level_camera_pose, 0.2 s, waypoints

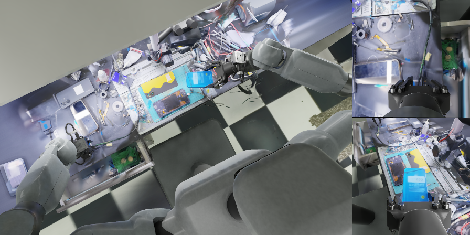R 124 1038 307, -60 80 -6, -10 0 99, 70. L -375 1117 29, 5 99 16, 45 11 -88, 23. Camera 1144, 0 99 13, 100 0 0
R531759327440580494490500599070 L406779257505599516545511412023

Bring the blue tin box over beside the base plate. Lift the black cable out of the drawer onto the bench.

R516760317440580494488499599045 L413768259506599516546511412078
